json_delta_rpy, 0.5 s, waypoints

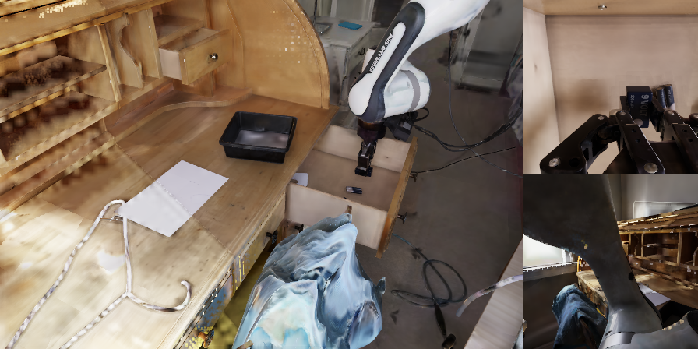R 524 -210 -103, -3 -1 -100, -29 96 0, 26. Camera 148 613 525, 55 -58 -60, -73 -69 0

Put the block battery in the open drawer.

{"arm": {"position": {"x": 17.6, "y": -10.5, "z": -23.6}, "rotation": {"roll": 0.8, "pitch": -1.4, "yaw": 0.0}, "grip": 0.00}}
